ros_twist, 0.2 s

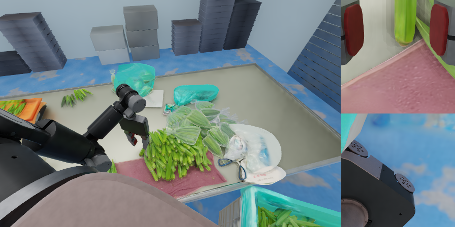R 143 -562 67, 0 0 -100, -79 -61 0, 106. L 361 432 76, 0 1 -100, 16 -99 -1, 57. Base. Head 30 48. Camera 66 41 862, 57 34 -75, 51 -86 -1

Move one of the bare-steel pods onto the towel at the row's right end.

right_twist: {linear: {x: 0.000, y: 0.000, z: 0.000}, angular: {x: 0.00, y: 0.00, z: 0.00}}
right_gripper: {position: 0.106}
left_twist: {linear: {x: -0.056, y: -0.009, z: -0.102}, angular: {x: -0.02, y: 0.02, z: 0.04}}
left_gripper: {position: 0.048}
cmd_vel: {linear: {x: 0.000, y: 0.000}, angular: {z: 0.00}}
head: {pan: 0.00, tilt: 0.00}
